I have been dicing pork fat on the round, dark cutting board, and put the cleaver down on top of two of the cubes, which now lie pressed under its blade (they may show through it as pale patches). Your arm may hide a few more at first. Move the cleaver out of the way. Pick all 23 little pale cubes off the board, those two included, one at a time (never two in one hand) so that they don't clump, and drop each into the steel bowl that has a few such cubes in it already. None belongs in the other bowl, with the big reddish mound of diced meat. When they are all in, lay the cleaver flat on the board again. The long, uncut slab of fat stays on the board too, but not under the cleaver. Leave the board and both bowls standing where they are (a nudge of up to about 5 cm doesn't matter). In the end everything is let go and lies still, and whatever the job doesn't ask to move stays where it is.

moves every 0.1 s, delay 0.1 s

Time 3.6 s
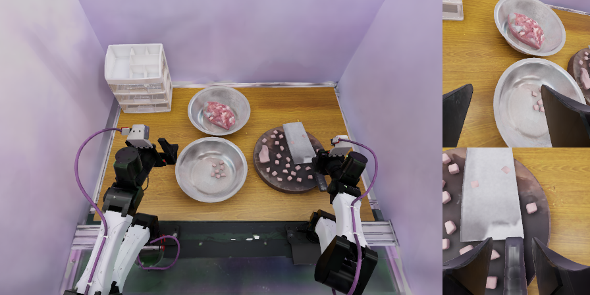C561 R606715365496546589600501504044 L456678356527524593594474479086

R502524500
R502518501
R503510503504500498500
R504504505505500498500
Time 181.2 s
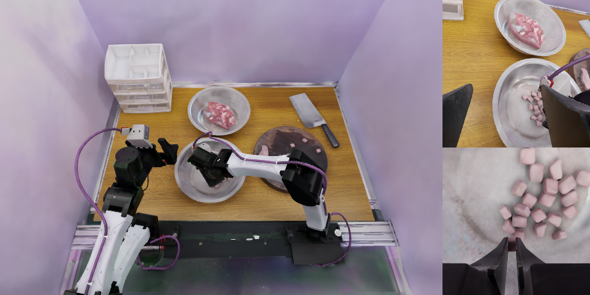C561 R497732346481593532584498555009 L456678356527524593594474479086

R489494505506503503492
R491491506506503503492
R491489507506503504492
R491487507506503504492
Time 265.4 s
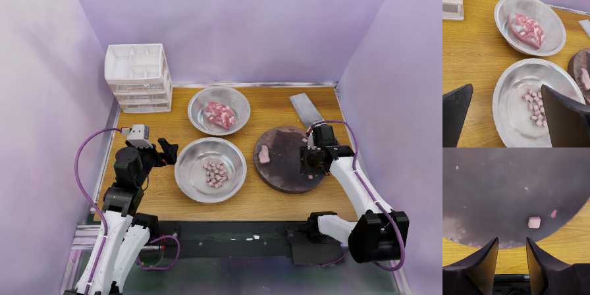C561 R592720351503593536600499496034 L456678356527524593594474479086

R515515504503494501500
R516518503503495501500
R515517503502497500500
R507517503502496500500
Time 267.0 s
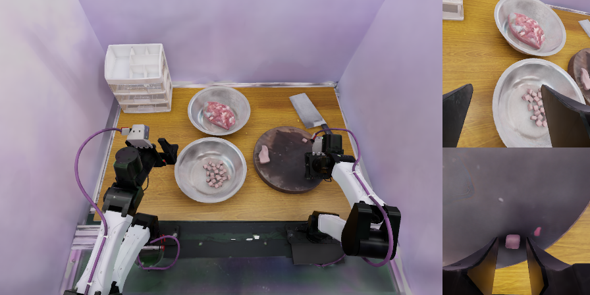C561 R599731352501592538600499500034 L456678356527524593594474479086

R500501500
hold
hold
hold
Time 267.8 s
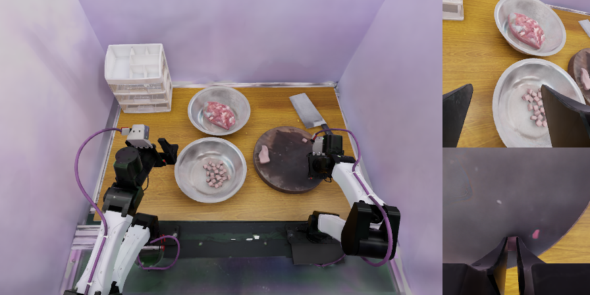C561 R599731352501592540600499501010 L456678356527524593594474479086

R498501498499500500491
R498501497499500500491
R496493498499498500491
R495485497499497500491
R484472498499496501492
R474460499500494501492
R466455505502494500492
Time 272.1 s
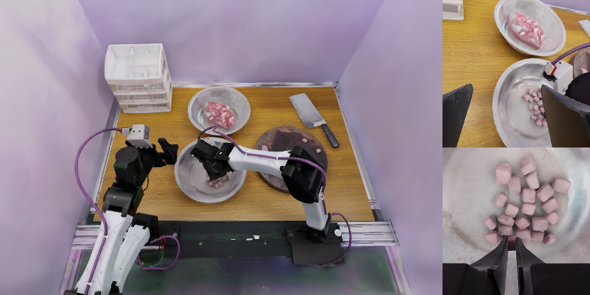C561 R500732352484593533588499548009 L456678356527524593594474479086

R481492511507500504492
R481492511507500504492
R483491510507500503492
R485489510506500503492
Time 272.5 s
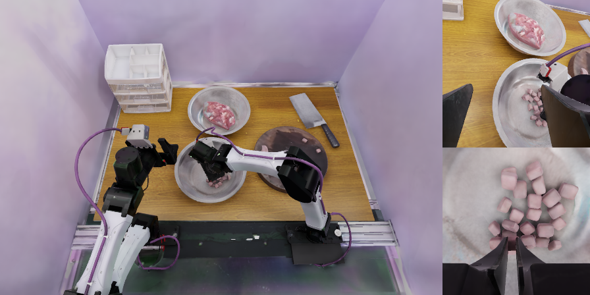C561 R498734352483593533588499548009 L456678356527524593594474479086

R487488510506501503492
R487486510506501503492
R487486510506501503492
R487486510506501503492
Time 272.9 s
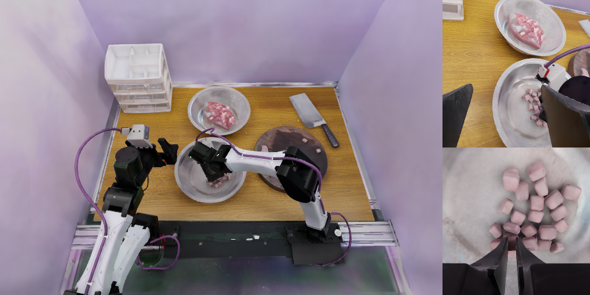C561 R497734352483593534588499548009 L456678356527524593594474479086

R490488509506501502492
R495493505504501501492
R499498503
hold
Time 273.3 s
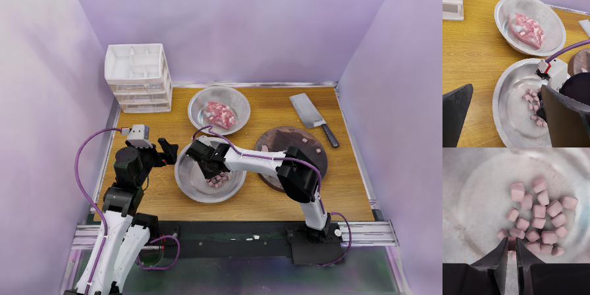C561 R494731355480590538588499548009 L456678356527524593594474479086

hold
hold
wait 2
R500500500500500500525
R500500499500500500525
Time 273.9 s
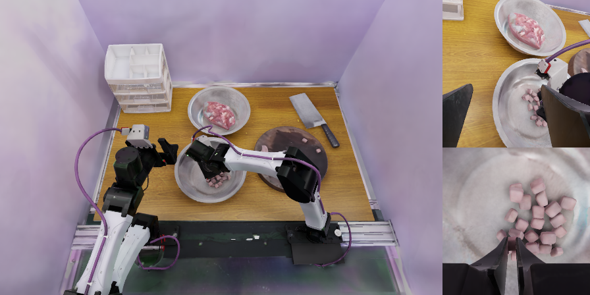C561 R494731355481590539588498548010 L456678356527524593594474479086

R500500500500500500522
R500501500
R500500500
hold
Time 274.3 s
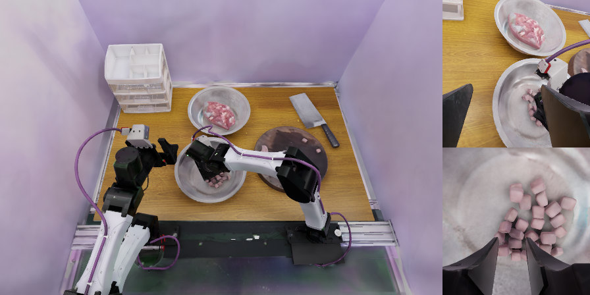C561 R494731355481590539588498548033 L456678356527524593594474479086

hold
R507490502499498500500
R514480505499497500500
R526470509499495500500
R536460512499494500500
R543456514499494501500
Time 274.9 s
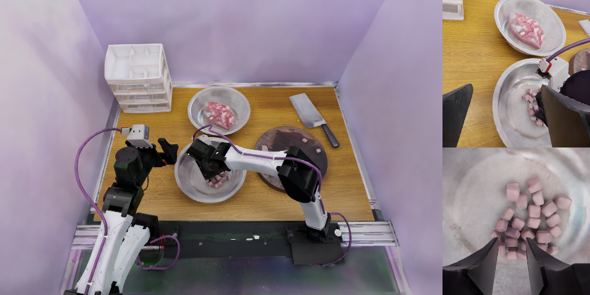C561 R496729356481590539587497549033 L456678356527524593594474479086

R548461512498493500500
R551475506496492498500
R552487503495491496500
R553493502494490495500
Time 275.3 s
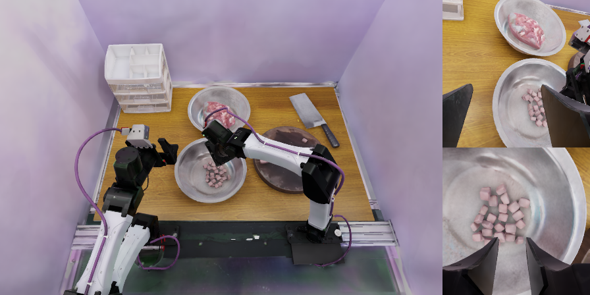C561 R507716364477588541586499551033 L456678356527524593594474479086

R552493502495490496500
R551492503495490498500
R550492503496490499500
R549493503496490499500
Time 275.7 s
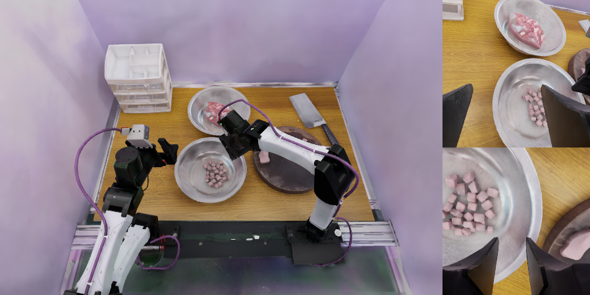C561 R520713369478590538584497555033 L456678356527524593594474479086

R548495503496489499500
R548498502495489499500
R547500501495489499500
R547502500495489499500
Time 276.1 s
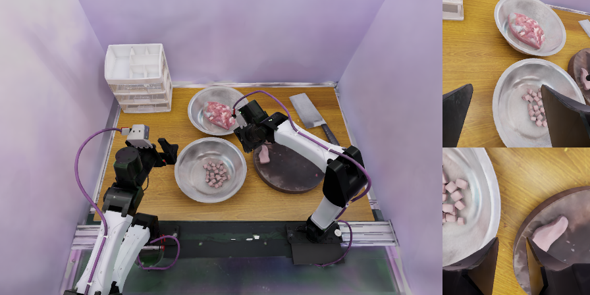C561 R534711376477590537581497558033 L456678356527524593594474479086

R545502499495489500500
R545502499495488501500
R544503499496488501500
R543504499496488501500
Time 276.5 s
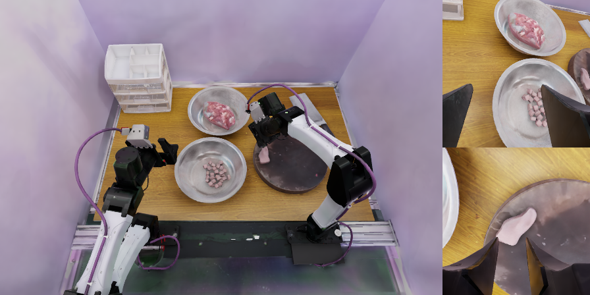C561 R548711381477591535579496561033 L456678356527524593594474479086

R541505498496488501500
R540506498496488502500
R539507499495488502500
R538509500495488503500
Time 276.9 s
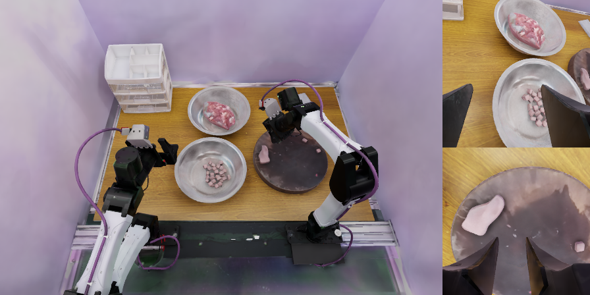C561 R562711386477591534576495565033 L456678356527524593594474479086

R537511501495488503500
R535512504495488503500
R534510507497489504500
R532510508498489504500
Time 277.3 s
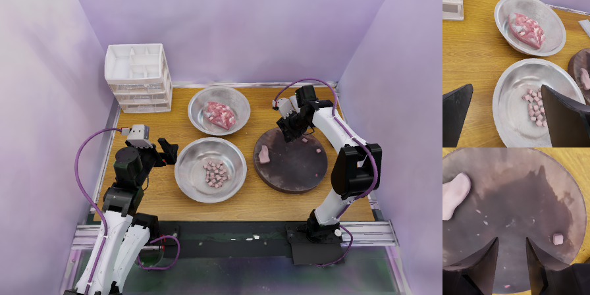C561 R576715389476592530572496569033 L456678356527524593594474479086

R532511508498489504500
R531514507497489504500
R529515507497490505500
R518512501498491505500
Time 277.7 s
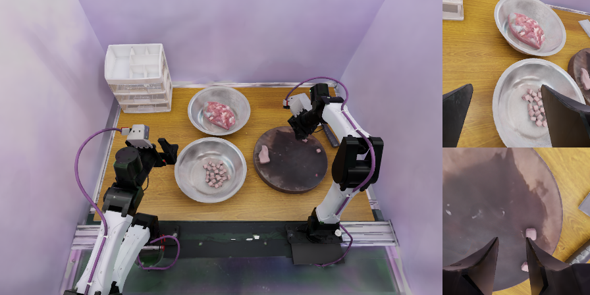C561 R588719395476593528568496573033 L456678356527524593594474479086

R512513499498493506500
R506512498499494506500
R505514499499495506500
R506514500499497506500
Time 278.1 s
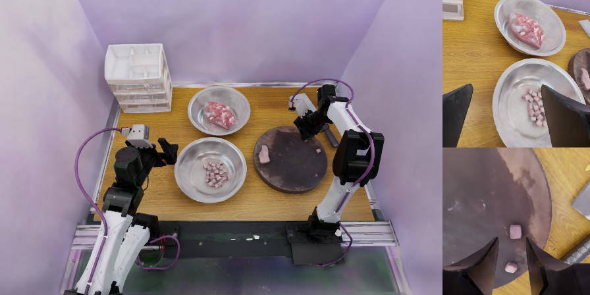C561 R594723396475593526566496575033 L456678356527524593594474479086

R502513500500497506500
R498512499500497506500
R495511497500497506500
R494513495499498506500
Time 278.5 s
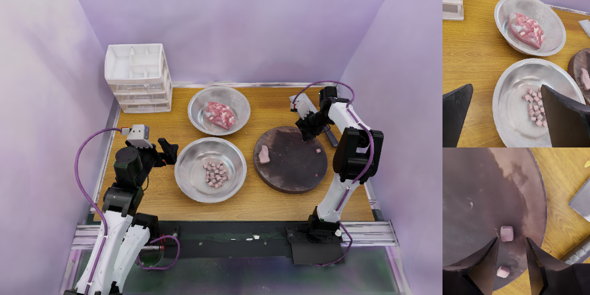C561 R597726398475593526565496576033 L456678356527524593594474479086

R494515493499498507500
R493518491498498507500
R493517489497498507500
R494514489497498506500
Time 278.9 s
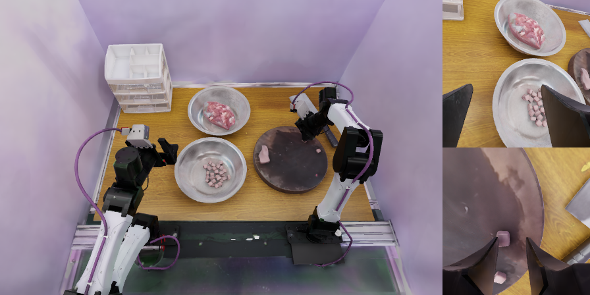C561 R597728399475593527564495576033 L456678356527524593594474479086

R494510490497498506500
R494509489497498506500
R494509489497498506500
R494509489497498506500
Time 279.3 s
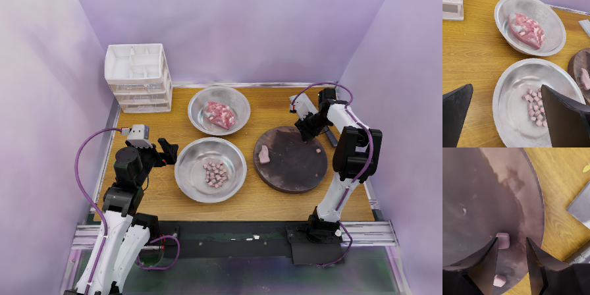C561 R597729399475593527564495577033 L456678356527524593594474479086

R494508489497499506500
R496504493498499504500
R497501497499499503500
R497501497
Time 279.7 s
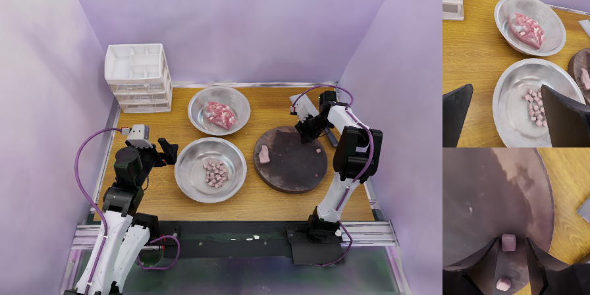C561 R596731397471592525564499577033 L456678356527524593594474479086

R498501497
R499501497
R499501497
R499501497
R499501497
R499501497
R499501497
R499501497
R499501497
R499501497
R499501497
R499501497
R499501497
R499501498
R499501498
hold
R500501499500501500467
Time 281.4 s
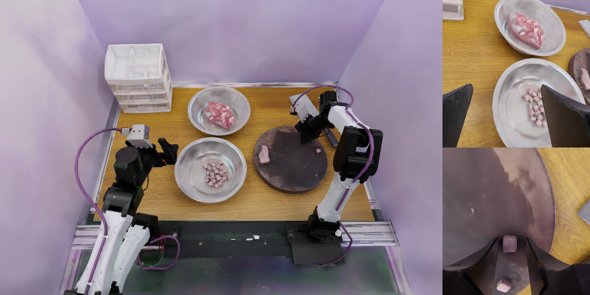C561 R595731397469592525563500578033 L456678356527524593594474479086

R500501499500501500467
R500501498499501500479
R500501498499501500492
R500501498499501500492
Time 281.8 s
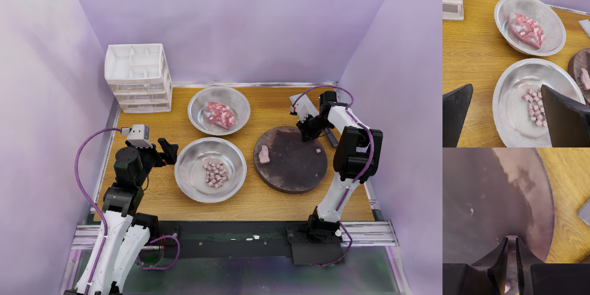C561 R595731397469592526563499578009 L456678356527524593594474479086

R500501498499501500492
R498492498
R495484497
R486472494
R477460492
R468453495
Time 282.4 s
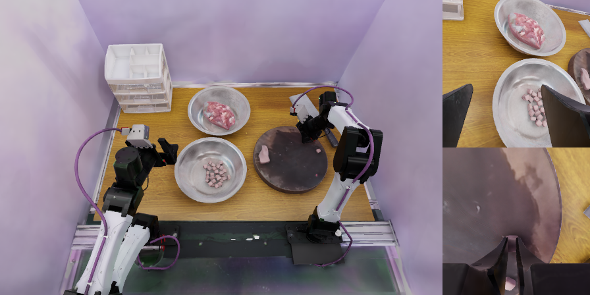C561 R594731394468593521563504578009 L456678356527524593594474479086

R465447503507501499492
R466446508510503499492
R467449510511504498492
R467454509511504498492
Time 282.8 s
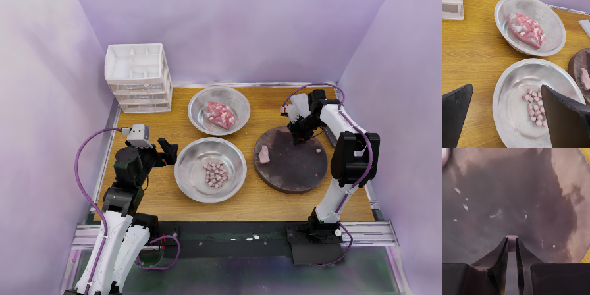C561 R581724388466593515561509579009 L456678356527524593594474479086

R465458509511504498492
R465460510512504498492
R464461510512505498492
R463463510512505498492
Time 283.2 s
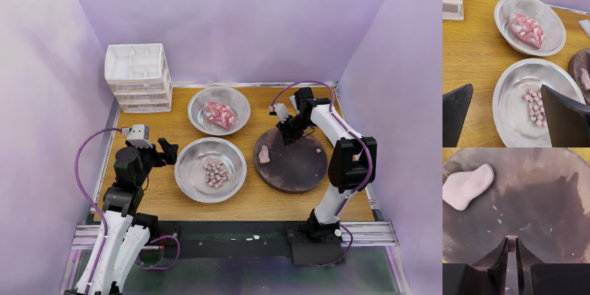C561 R569718384466593514560510579009 L456678356527524593594474479086

R462464510512506498492
R461465511512506499492
R460465512513506500492
R460465513514506501492
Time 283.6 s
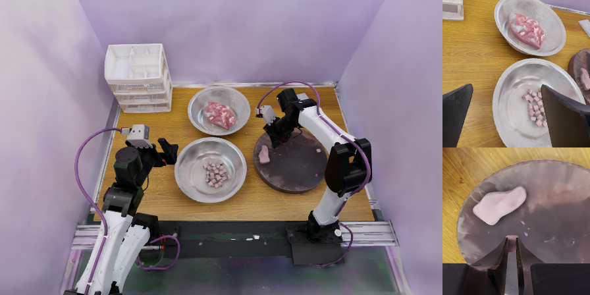C561 R556717380468594513560510580009 L456678356527524593594474479086

R458466513515506501492
R456467515515506502492
R454467517516506503492
R453470519517506504492
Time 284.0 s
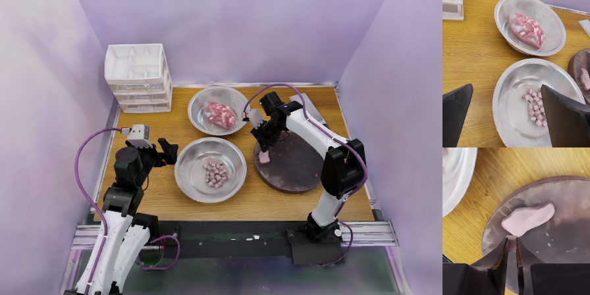C561 R545715374470595512560509580009 L456678356527524593594474479086

R452475519516506504492
R451480519515506504492
R449483519514506504492
R448487520514506505492
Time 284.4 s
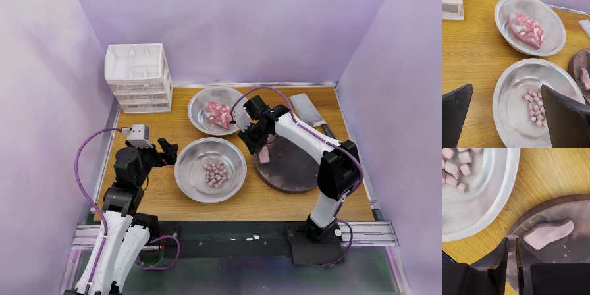C561 R534714371470594514560507580009 L456678356527524593594474479086

R447489519514507505492
R447491519514507506492
R446492520514506506492
R447496520514506507492
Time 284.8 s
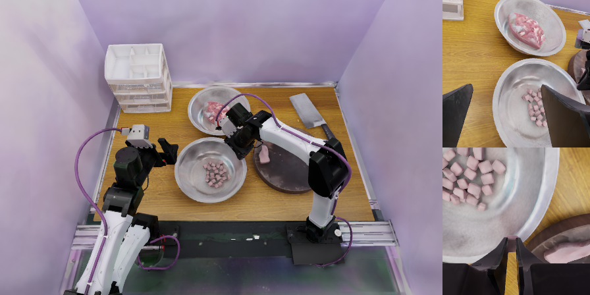C561 R520718367472595514560506580009 L456678356527524593594474479086

R448499521514506508492
R459493524514506508492
R463494525514506508492
R466495526514505509492
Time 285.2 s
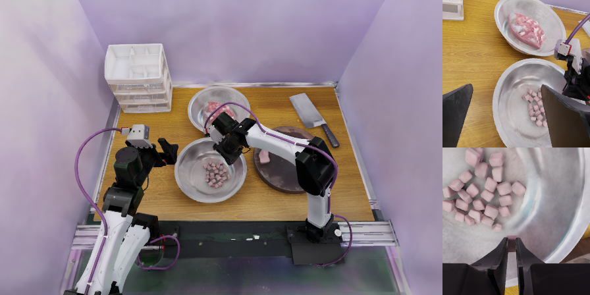C561 R511725364473595515560505580009 L456678356527524593594474479086

R465497525514505509492
R469494523513504508492
R474496521512504507492
R479497521511504506492
